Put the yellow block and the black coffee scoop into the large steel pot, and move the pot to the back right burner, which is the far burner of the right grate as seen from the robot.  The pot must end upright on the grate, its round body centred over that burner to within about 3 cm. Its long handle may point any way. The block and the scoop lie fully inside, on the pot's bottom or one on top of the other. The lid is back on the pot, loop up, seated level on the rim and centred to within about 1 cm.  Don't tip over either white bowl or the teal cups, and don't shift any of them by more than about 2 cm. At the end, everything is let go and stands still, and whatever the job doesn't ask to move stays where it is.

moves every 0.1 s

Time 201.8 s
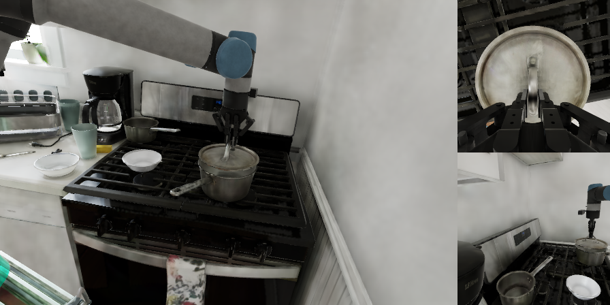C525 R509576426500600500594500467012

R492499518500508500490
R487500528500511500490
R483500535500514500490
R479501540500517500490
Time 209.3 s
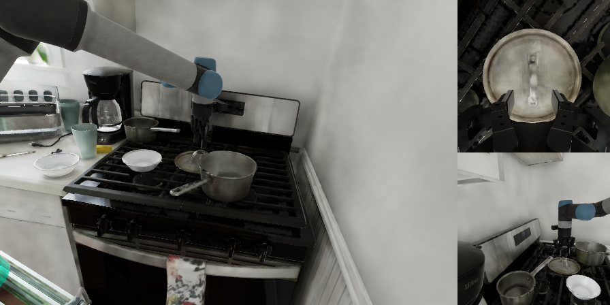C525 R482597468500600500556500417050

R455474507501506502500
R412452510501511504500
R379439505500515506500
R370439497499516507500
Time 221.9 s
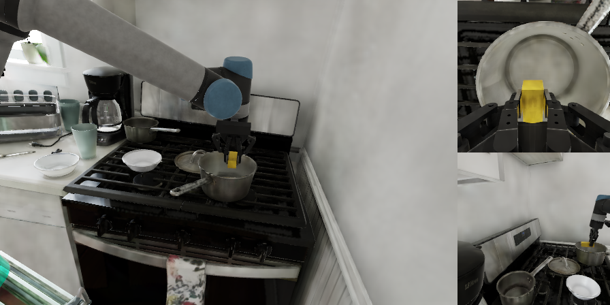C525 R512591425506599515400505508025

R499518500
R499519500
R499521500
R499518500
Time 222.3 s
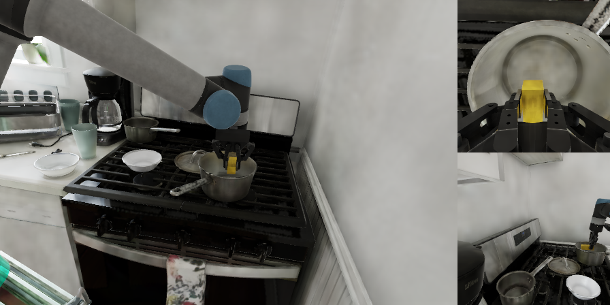C525 R512596425506599515400505508025

R499518500
R499519500
R499521500
R499518500
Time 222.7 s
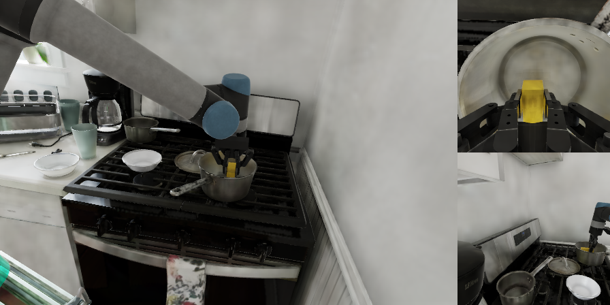C525 R512602425506599515400505508025

R499518500
R499519500
R499521500
R499518500
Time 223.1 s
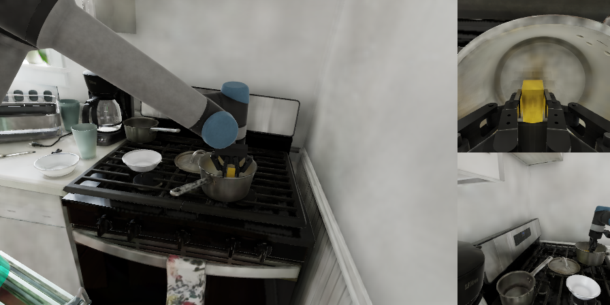C525 R512607425506599515400505508025

R499515500
R499513499
R499510499
R499507500
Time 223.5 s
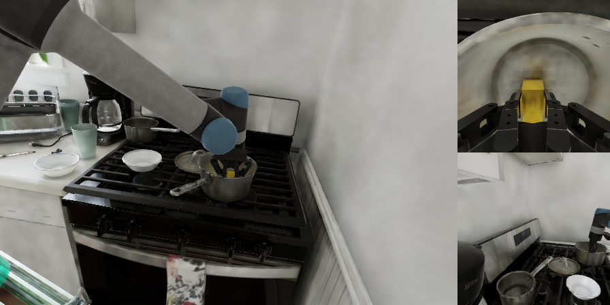C525 R512610425506599515400505508025

R499504500500500501514
R499504500500500500514
R499498500500500500514
R499491500500500500509
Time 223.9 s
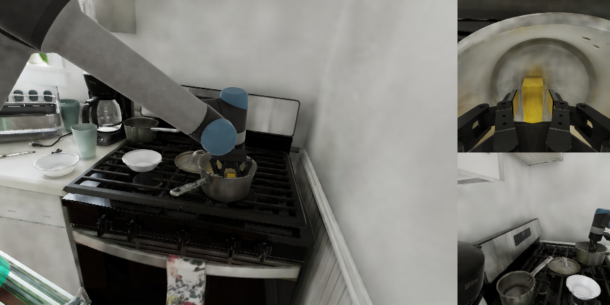C525 R512610425506599515400505508039

R499485500
R500485500
R500484500
R500483501
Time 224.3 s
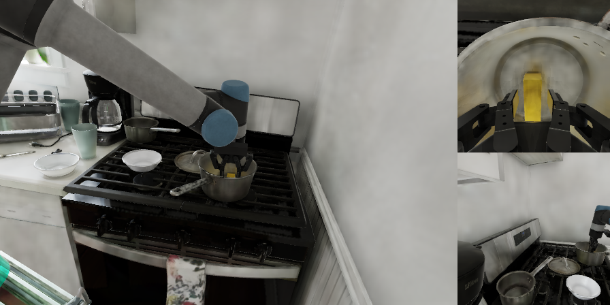C525 R512605424506599515400505508040

R500482501
R501483501
R501483500
R500482500
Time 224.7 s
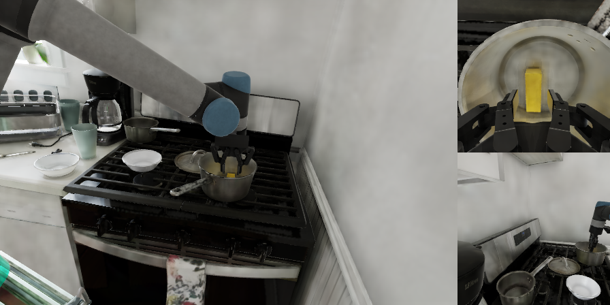C525 R512599425506599515400505508040

R500482500
R500483500
R501483501
R501482501
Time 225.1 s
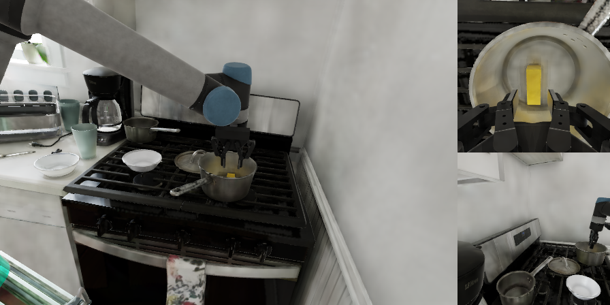C525 R512593424506599515400505508040

R501482500
R500483500
R500489500
R500494501
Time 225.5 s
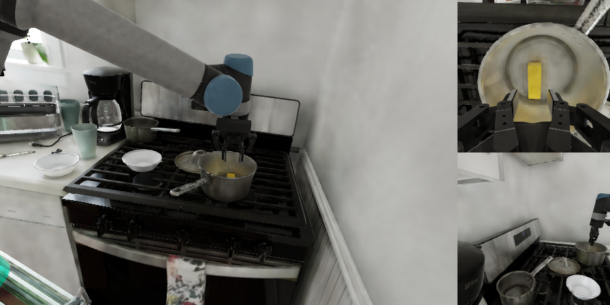C525 R512589424506599515400505508040

hold
hold
hold
hold
R495499505
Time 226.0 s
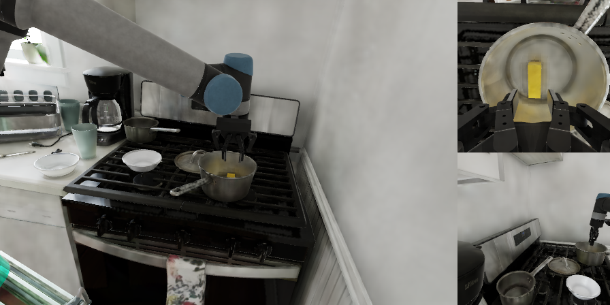C525 R512588425506599515400505508040

R481498520500499501500
R459497541500498502500
R435496561499497503500
R412496574499496503500
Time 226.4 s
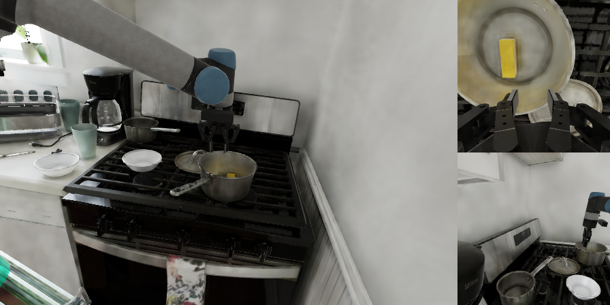C525 R496587441503599515400502506040

R391495580498496504500
R371494578497495504500
R356493572496495504500
R404497542498496502500
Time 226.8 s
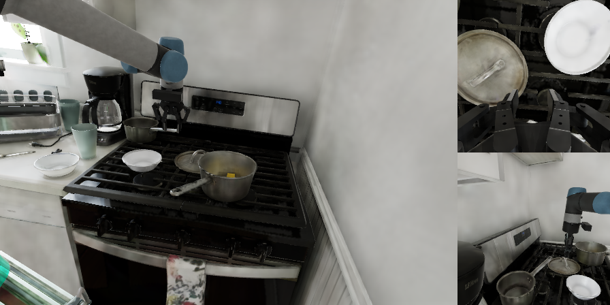C525 R450584468498599511400498499040

R399497534498497502500
R380497528497496502500
R394497524497497502500
R396497513497496501500
